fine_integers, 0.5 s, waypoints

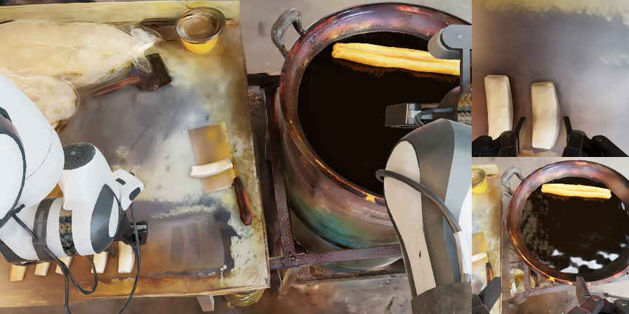R 349 -302 444, 49 0 -87, -1 -100 0, 90. L 247 224 21, -16 -4 -99, 21 -98 0, 48. Camera -3 -42 970, 47 3 -88, 6 -100 0
34889,-30195,44430,-30364,116,-7971,8960,24684,22420,2111,30951,3264,-2568,4755

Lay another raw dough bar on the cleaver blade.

34890,-30193,44434,-30364,115,-7972,8960,24808,22315,1229,30965,3246,-2505,4718
